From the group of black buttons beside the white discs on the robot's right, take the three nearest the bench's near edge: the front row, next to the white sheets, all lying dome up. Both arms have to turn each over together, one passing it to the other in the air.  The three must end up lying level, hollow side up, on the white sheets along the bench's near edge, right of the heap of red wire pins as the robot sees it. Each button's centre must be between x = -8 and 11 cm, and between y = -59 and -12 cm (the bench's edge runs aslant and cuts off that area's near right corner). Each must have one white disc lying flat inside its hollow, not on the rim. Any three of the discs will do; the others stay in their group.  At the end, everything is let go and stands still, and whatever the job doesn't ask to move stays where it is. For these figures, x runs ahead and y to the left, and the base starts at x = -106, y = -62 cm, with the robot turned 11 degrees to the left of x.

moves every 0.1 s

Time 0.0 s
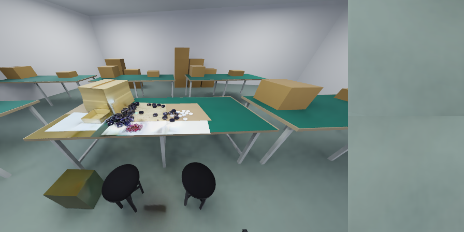C533 R609751273501598522600498504084e617642181 L379752249497598520600503501084e379634164 E500533

R519486501499492499468 L494486518497500500460
R537471506499483498468 L489471538495500499460
R547465508499481497487 L486465549495501499479
R545466506498482498500 L486466548494501499500
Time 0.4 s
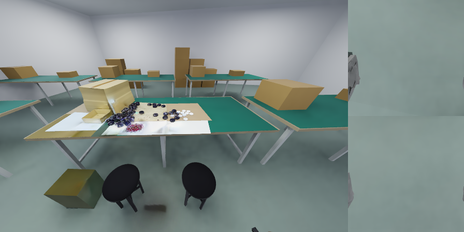C533 R622742273499598519597497522054e630639181 L375743258498599511600502502046e373637172 E500533

R545466507498481498500 L486465548494500499500
R546466507498481498500 L487465549494500499500
R546466506499481498500 L486465548495501500500
R545466506499481498500 L486465549495501500500
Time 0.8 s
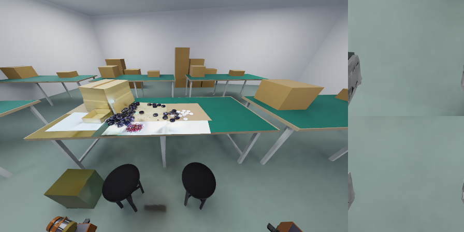C533 R643726275496599515585496552052e655629184 L369727278500600499600500502045e365644193 E500533

R526480505499490498500 L492480530
R507494504 L497493513
R498499502
R498499503
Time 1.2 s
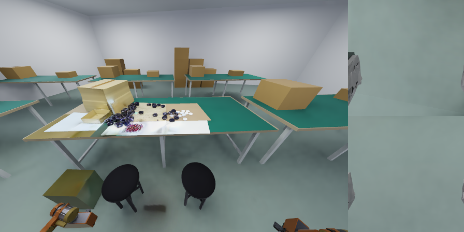C533 R648723276497599513583495556052e662625186 L367723285500600499600500502045e363645202 E500533

R498499503
R499499502
hold
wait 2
R505498501e503497500
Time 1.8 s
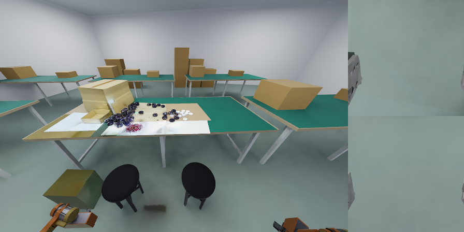C533 R647722276497599514582495556052e663624186 L367723285500600499600500502045e363645201 E500533

R519490502500500498500e512491501
R537479505501501496500e523482502
R554467509501501495500e533471504
R565454514501501493500e542462508
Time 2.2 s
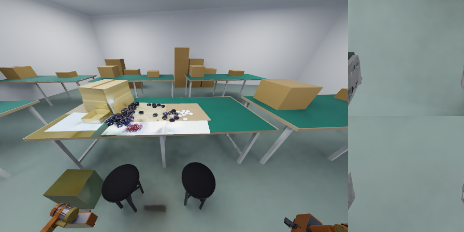C533 R665711279502599515583489555052e673615188 L367724285500600499600500502045e363645201 E500533

R569441520502500492500e547452513
R567429527502497491500e550442519
R559418536502495491500e550434527
R545410545503493491500e546427536
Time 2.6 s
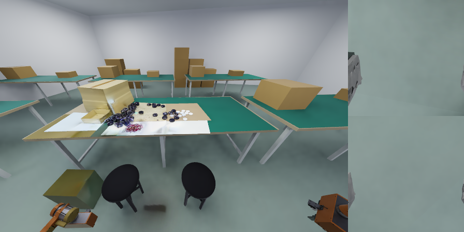C533 R691680293514597519578477558052e692591198 L367724285500600499600500502045e363645201 E500533

R525407552502490492500e540423545
R502409557501487493500e532422556
R478414560500484495500e521423565
R455424557498482496500e510427572
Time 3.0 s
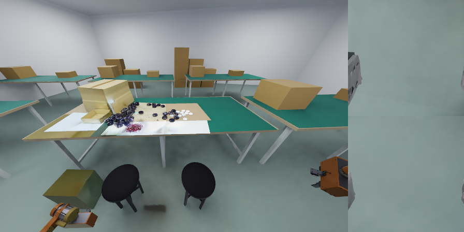C533 R688643317518595524563470572052e703559222 L367724285500600499600500502045e363645201 E500533

R433437552496480498500e499434578
R416451543495478499500e488442582
R405464531493478500500e478453582
R399478515490478501500e470464580
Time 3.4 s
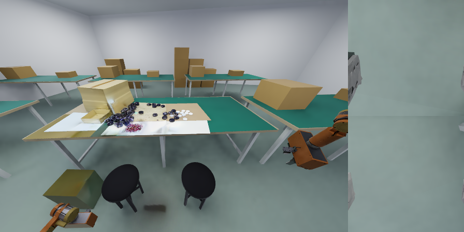C533 R652623333511597521538477590052e698537255 L367724285500600499600500502045e363645201 E500533

R399487503489478502500e465474575
R404494493489480503500e462484568
R414499484490482503500e462491559
R427502479490484502500e465497549
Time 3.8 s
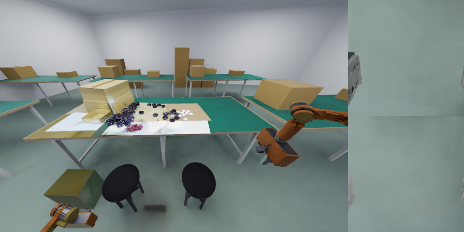C533 R613620329503600507512492599052e683530281 L367724285500600499600500502045e363645201 E500533

R441503479491487502500e469501539
R458503482494491502500e477502527
R477501488497495501500e487501515
R492500495e494501506
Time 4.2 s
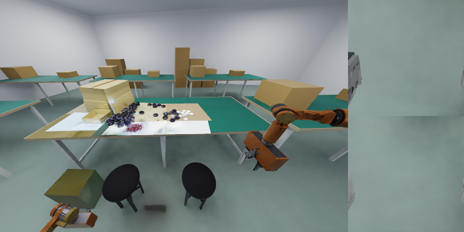C533 R599621323500600500500500600052e675530291 L367724285500600499600500502045e363645201 E500533

R498500499
hold
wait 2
L505498505501500499500e500501503
L519493518503500497500e501502512
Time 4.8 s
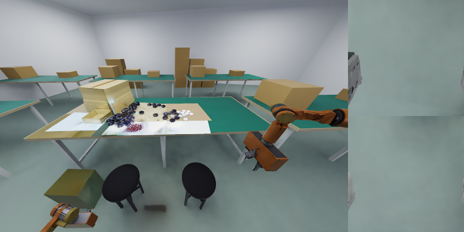C533 R598621323500600500500500600052e674531291 L368723285500600499600500501045e363645201 E500533

L539485535505501494500e502504525
L558474552507502491500e503505539
L574463562508503489500e504504550
L586451565509504487500e505501560
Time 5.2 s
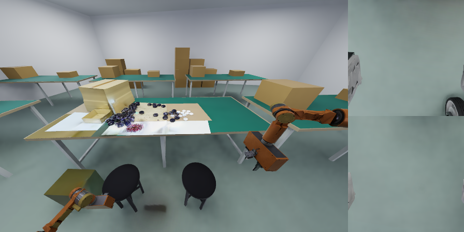C533 R598621323500600500500500600052e674531291 L396711308516598509599485498045e364646220 E500533

L595440562509505486500e505497567
L600431554508506486500e507491573
L600425543506507487500e508484578
L596423529504508489500e508476581
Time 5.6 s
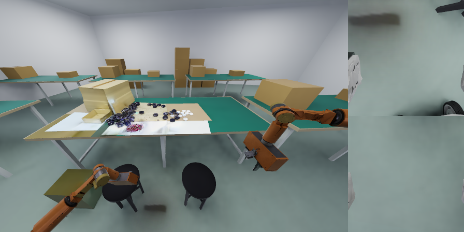C533 R598621323500600500500500600052e674531291 L438682328536592516593466488045e367641250 E500533

L587425514502509492500e508468581
L575431500500509495500e508460578
L560440490499508499500e508453574
L543451483497506503500e507446569
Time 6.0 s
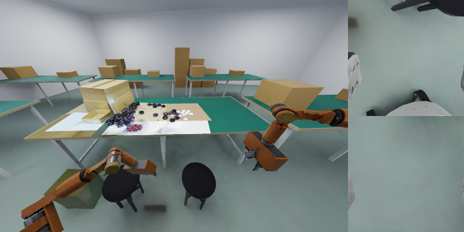C533 R598621323500600500500500600052e674531291 L468655326542590510589460478045e369624281 E500533

L527461480496504507500e506441562
L511470480496502510500e505438555
L498479482496499512500e503437546
L486485486496495514500e501438538
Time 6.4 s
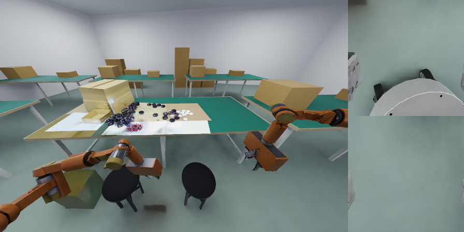C533 R598621323500600500500500600052e674531291 L471645317528596502594473481045e371600303 E500533

L478488490497493514500e500441531
L473491493497492514500e498445523
L471492496498492513500e497451518
L472492498499492511500e497458513
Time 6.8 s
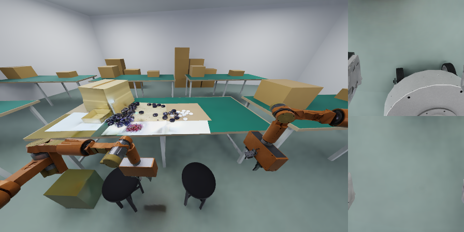C533 R598621323500600500500500600052e674531291 L460641313508600500599492493045e371578313 E500533

L476494499499492509500e497467508
L482496500499494507500e498476505
L489497500500497504500e499486503
L496498500e499495501
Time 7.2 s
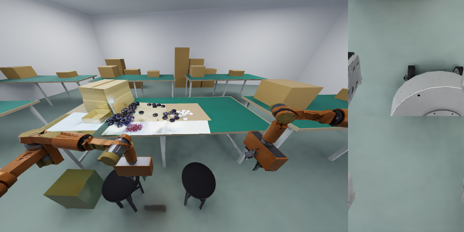C533 R598621323500600500500500600052e674531291 L454640313500600499600500500045e370569315 E500533

hold
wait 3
B505501500
B509502500
B514503501
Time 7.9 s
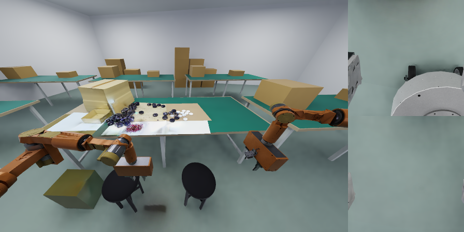C533 R598621323500600500500500600052e674531292 L454640313500600499600500501045e370569316 E500533

B518504501
B519504501
B519504501
B519504501
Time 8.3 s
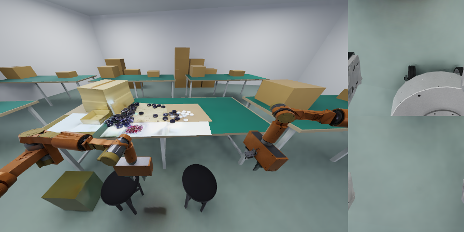C533 R596621323500600500500500600052e672531292 L451640313500600499600500501045e368569316 E500533

B519505501
B519505501
B519505502
B519505502
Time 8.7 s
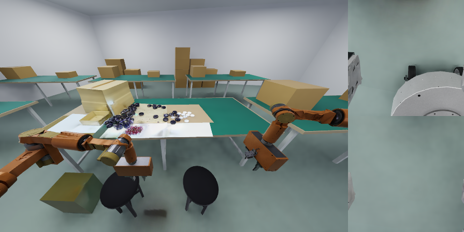C533 R600624319500600500500500600052e676534288 L455643309500600499600500501045e371572312 E500533

B519505502
B519505502
B519504501
B519504501
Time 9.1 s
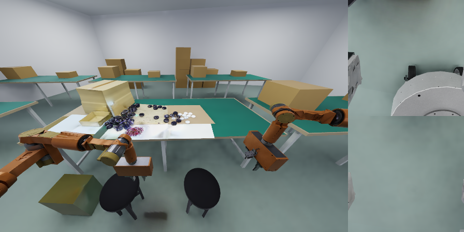C533 R599622323500600500500500600052e675532292 L455641313500600499600500501044e371570315 E500533

B519504501
B519505501
B519505502
B519505502
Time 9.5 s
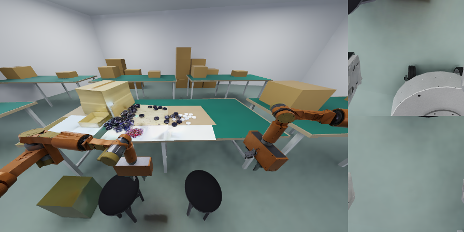C533 R599622324500600500500500600052e675532292 L455642314500600499600500501044e371571316 E500533

B519505502
B519505502
B519505501
B519504501
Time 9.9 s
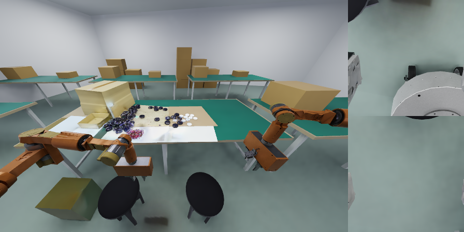C533 R601622325500600500499500600052e677532295 L456642314500600499600500502044e372571316 E500533

B519504501
B519504502
B519505502
B519505501
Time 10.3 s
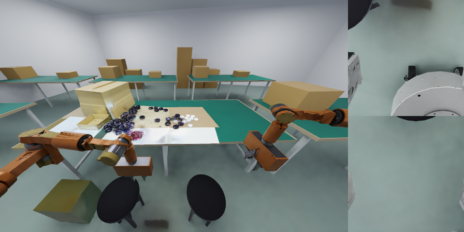C532 R598620325500600500500500600052e674530293 L453639314500600499600500501044e369568317 E500533

B519505501
B519505501
B519504502
B519504502
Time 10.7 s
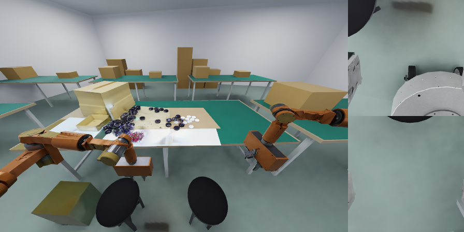C533 R599623322500600500500500600052e675533291 L454642311500600499600500501044e371571313 E500533

B519504502
B519505502
B519505501
B519505501
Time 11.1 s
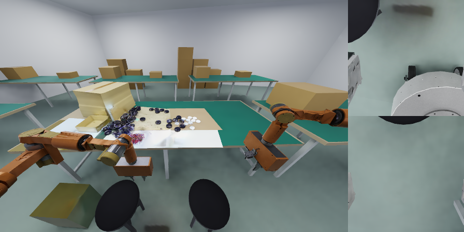C532 R598620321500600500502500600052e673530288 L453639313500600499600500499044e369568317 E500533

B519505501
B519505501
B518505502
B518505502
